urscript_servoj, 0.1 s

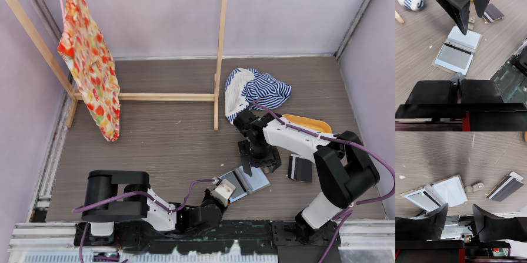R joints 33 93 55 -53 9 25, 198 -185 49, 8 -13 -99, 15 -98 14, 65. L joints -88 106 30 43 -40 -24, 111 -68 19, 66 -63 -42, -67 -74 5, 0. Camera -172 0 960, 50 2 -87, 0 -100 -3
servoj([0.5842, 1.6155, 0.9659, -0.9217, 0.1592, 0.4350]) # right
rq_move(64) # right
servoj([-1.5323, 1.8534, 0.5308, 0.7588, -0.6939, -0.4259]) # left
rq_move(255) # left

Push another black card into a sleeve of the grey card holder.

servoj([0.4046, 1.5096, 0.8744, -0.9402, 0.0765, 0.3495]) # right
rq_move(62) # right
servoj([-1.5296, 1.8575, 0.5239, 0.7100, -0.6708, -0.4249]) # left
